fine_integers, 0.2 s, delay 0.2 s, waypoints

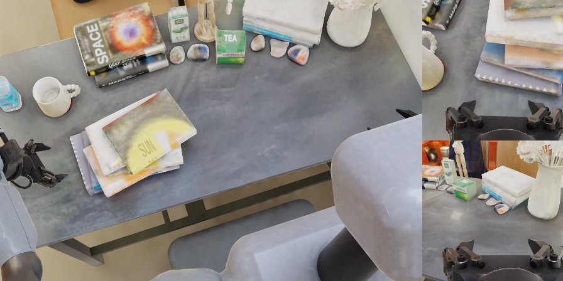R 294 -341 202, 79 21 -58, 25 -97 -1, 89. L 490 465 59, 19 -42 -89, -96 -28 -7, 89. Camera -8 200 1397, 30 -10 -95, -31 -95 0
29357,-34079,20231,-26660,-3324,-13739,8940,48976,46521,5934,22662,-17194,6148,8940

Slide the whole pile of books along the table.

29358,-34079,20231,-26660,-3324,-13739,8940,49558,45975,3670,21813,-18576,4902,8940
